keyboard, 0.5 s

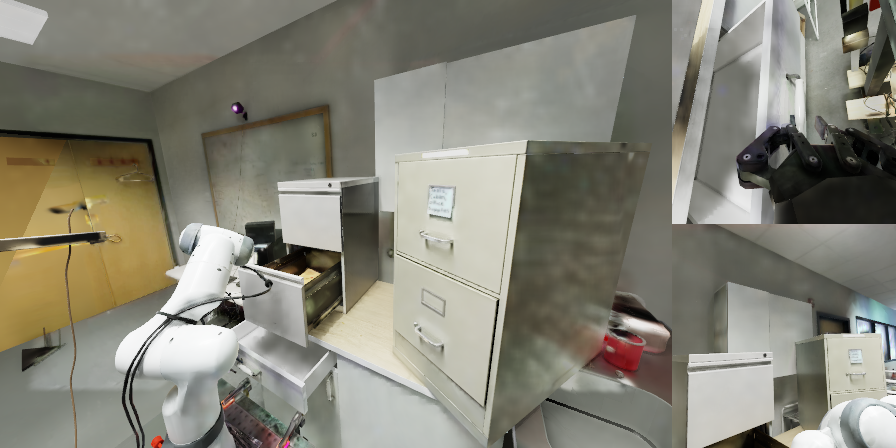R -464 806 850, 69 72 9, -47 54 -69, 38. Camera 734, -1 23 97, 100 5 0

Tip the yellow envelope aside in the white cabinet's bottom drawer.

> d11 r94 w2 i5 e10 j6
